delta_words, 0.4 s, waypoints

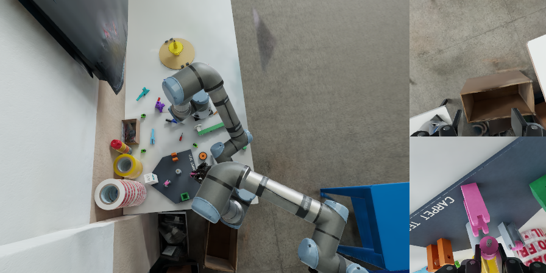R -66 1321 128, -73 68 -2, -23 -27 -94, 21. L 448 1040 -234, -1 100 0, -27 0 -96, 58. Camera 1429, 0 96 26, 100 0 0

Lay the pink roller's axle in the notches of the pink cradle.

R right 1 down 5 close 21
